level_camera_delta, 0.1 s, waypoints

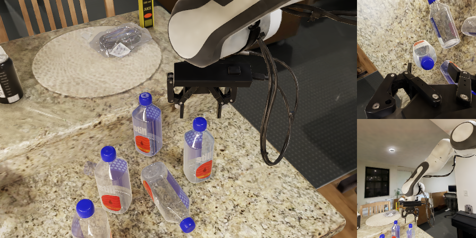R 47 539 610, -1 100 -1, -100 -1 -2, 74. Camera 741, 0 67 74, 100 0 0

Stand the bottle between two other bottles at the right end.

R501536505500500499480
